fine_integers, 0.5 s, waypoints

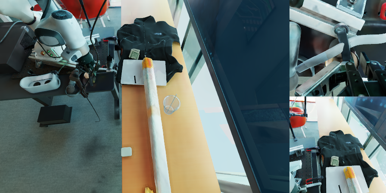R 228 -201 102, 1 -7 -100, 100 10 1, 18. Camera 511 -707 763, 3 45 -89, 100 -6 0
22782,-20069,10155,20698,22845,-650,1829

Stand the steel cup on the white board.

22810,-20141,10000,20727,22855,-677,1767
